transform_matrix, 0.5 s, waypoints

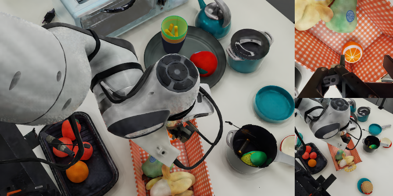R 526 -16 125, 6 11 -99, -25 96 10, 67. Camera 280 -258 960, 28 35 -89, 78 -63 0
matrix: -0.967 -0.246 0.059 0.526 -0.239 0.964 0.113 -0.016 -0.085 0.095 -0.992 0.125; gripper: 0.067

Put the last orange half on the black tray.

matrix: -0.977 -0.206 0.059 0.548 -0.199 0.974 0.108 -0.023 -0.080 0.094 -0.992 0.111
